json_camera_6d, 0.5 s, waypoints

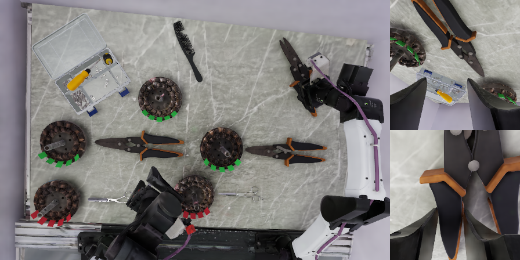R 373 -124 811, -24 -41 88, 86 -50 1, 32. L -124 132 643, 5 -33 94, -64 71 28, 52. Camera 804, 8 11 -99
{"right": {"position": [0.373, -0.124, 0.811], "rotation": [-0.439, -0.762, -0.475, 0.864, -0.503, 0.007], "gripper": 0.032}, "left": {"position": [-0.124, 0.132, 0.643], "rotation": [0.767, 0.616, 0.177, -0.639, 0.715, 0.283], "gripper": 0.052}}

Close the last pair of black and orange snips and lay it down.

{"right": {"position": [0.374, -0.116, 0.787], "rotation": [-0.435, -0.773, -0.462, 0.867, -0.499, 0.019], "gripper": 0.000}, "left": {"position": [-0.124, 0.132, 0.643], "rotation": [0.767, 0.616, 0.177, -0.639, 0.715, 0.283], "gripper": 0.052}}
